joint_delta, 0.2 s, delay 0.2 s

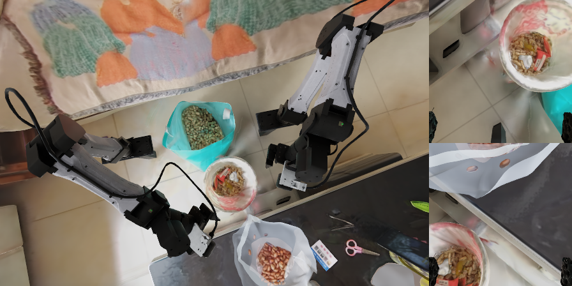R joints 36 90 58 -9 -10 -7, 341 -49 499, 51 57 -65, 73 -68 -2, 91. L joints -29 57 54 -63 0 -1, 195 221 518, 36 -20 -91, -49 -87 0, 93. Camera 148 7 1168, -12 3 -99, 20 98 0

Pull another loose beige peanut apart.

R479465488595448485503 L500500500500500500501
